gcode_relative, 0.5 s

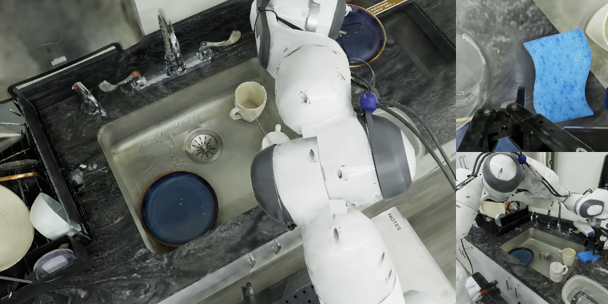R 637 -267 61, -3 0 -100, 67 75 -2, 83. Camera 154 196 999, 34 -17 -92, -45 -89 0

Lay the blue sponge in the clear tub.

G91 G1 X-1.4 Y1.0 Z-31.3 A0.2 B0.1 C0.8 S83.0
